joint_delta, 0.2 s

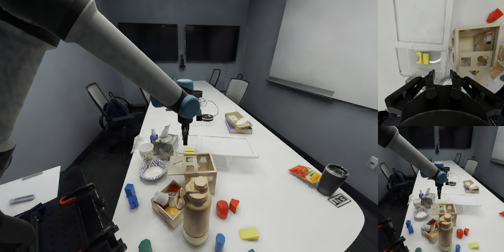R joints -188 -55 97 -132 -90 38, 645 46 192, 0 0 -100, -72 -69 0, 43. Camera 215 -412 592, 63 63 -45, 71 -71 0

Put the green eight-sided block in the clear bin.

R454427622451501403506
